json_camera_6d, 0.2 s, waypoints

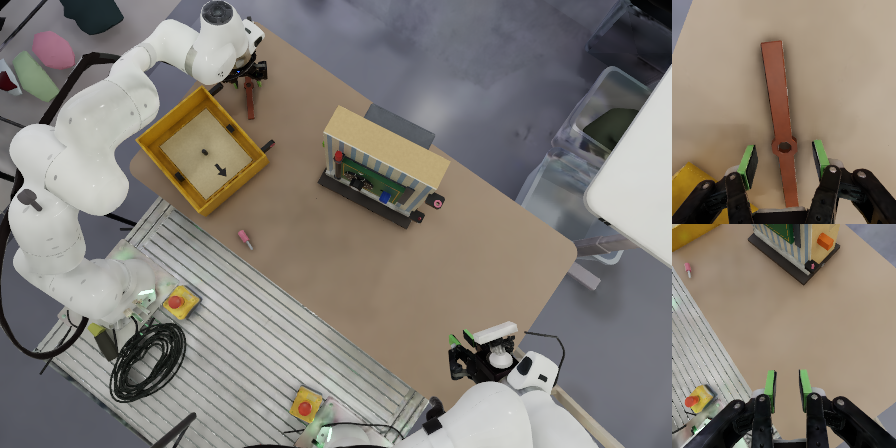R 263 242 935, -26 -32 91, 94 -29 17, 23. L -262 -417 1319, 0 15 99, 99 -10 2, 58. Camera 1267, 0 -14 -99
{"right": {"position": [0.263, 0.242, 0.935], "rotation": [-0.206, -0.903, -0.378, 0.942, -0.287, 0.173], "gripper": 0.023}, "left": {"position": [-0.262, -0.417, 1.319], "rotation": [-0.100, -0.984, 0.144, 0.995, -0.099, 0.017], "gripper": 0.058}}

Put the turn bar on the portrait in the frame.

{"right": {"position": [0.263, 0.242, 0.935], "rotation": [-0.206, -0.903, -0.377, 0.942, -0.287, 0.172], "gripper": 0.023}, "left": {"position": [-0.262, -0.417, 1.324], "rotation": [-0.100, -0.985, 0.137, 0.995, -0.100, 0.009], "gripper": 0.018}}
